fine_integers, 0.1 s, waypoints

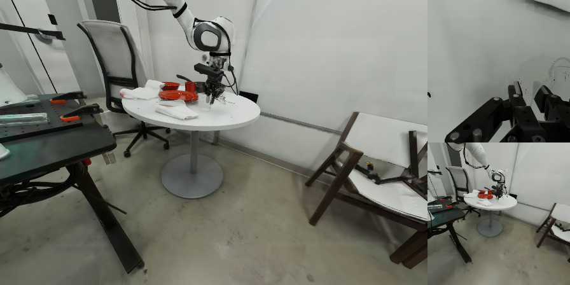R 676 -229 56, -2 13 -99, -10 99 13, 22. Camera 93 -708 257, 69 50 -52, 63 -77 11
67646,-22897,5626,1515,-31170,-2002,2197

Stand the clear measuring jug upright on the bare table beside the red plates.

67783,-23214,6532,1384,-31217,-2039,2227
